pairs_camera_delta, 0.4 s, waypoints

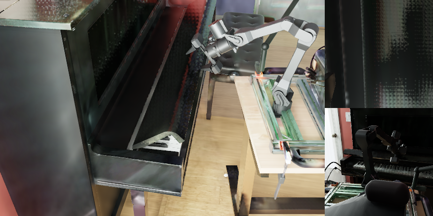R 138 -208 1556, -72 31 62, 61 71 35, 83. Camera 918, 0 -80 -60

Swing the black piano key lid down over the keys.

position x=+5 y=+7 z=+4 rotation rx=+0.7 ry=-1.0 rz=+1.3 grip=-2
